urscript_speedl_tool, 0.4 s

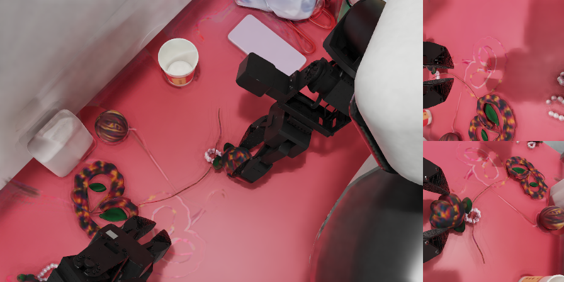R 49 919 224, -52 83 -21, 21 36 91, 51. L -87 855 98, 28 88 38, -80 -1 60, 13. Camera 953, 0 96 27, 100 0 0

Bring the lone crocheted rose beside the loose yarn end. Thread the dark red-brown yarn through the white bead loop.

speedl(in_tool([-0.010, 0.008, 0.010, -0.27, -0.04, -0.14]), a=5) # right
rq_move(223) # right
speedl(in_tool([0.020, -0.001, -0.015, 0.00, 0.00, 0.00]), a=5) # left
rq_move(216) # left
